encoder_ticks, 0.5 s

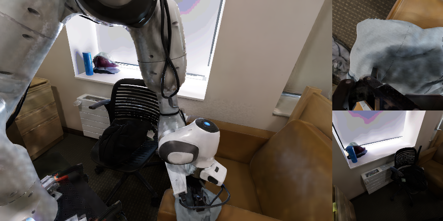R joints -26 37 -7 -132 18 169 -10, 406 -291 -69, 0 -2 -100, 64 77 -2, 86. Camera 20 -416 523, 71 52 -48, 62 -78 8
1758,2463,1974,542,2251,3976,1934,86

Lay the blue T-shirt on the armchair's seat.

1724,2493,2003,565,2272,3996,1902,46
